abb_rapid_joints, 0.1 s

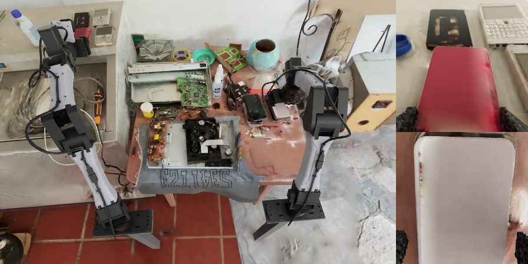R joints -8 122 94 -48 -3 -12, 458 -361 41, 24 2 -97, 7 -100 -1, 86. L joints 17 129 129 -21 15 5, 636 459 301, 94 1 -35, 1 -100 1, 64. Camera -189 33 895, 53 -2 -85, -7 -100 -2
T_ROB_R: MoveAbsJ [-7.7,122.1,93.5,-47.6,-3.1,-11.7], vmax, fine, tool0;
T_ROB_R: g_MoveTo 85.8;
T_ROB_L: MoveAbsJ [17.1,128.6,128.6,-20.9,15.3,5.1], vmax, fine, tool0;
T_ROB_L: g_MoveTo 64.4;

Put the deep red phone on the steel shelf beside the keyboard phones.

T_ROB_R: g_MoveTo 52.7;
T_ROB_L: MoveAbsJ [17.1,128.5,129.1,-21.4,15.3,5.1], vmax, fine, tool0;
T_ROB_L: g_MoveTo 77.8;
